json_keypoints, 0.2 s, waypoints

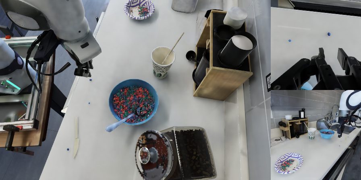R 360 -101 95, -3 3 -100, 19 98 2, 31. Camera 512 -469 651, 2 45 -90, 100 -7 -1
{"arm": {"points": [363.6, -104.6, 215.2, 354.7, -126.2, 94.8, 364.4, -76.7, 95.8]}}

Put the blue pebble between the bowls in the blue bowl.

{"arm": {"points": [343.4, -86.8, 182.8, 339.6, -111.7, 62.8, 348.3, -62.6, 62.7]}}
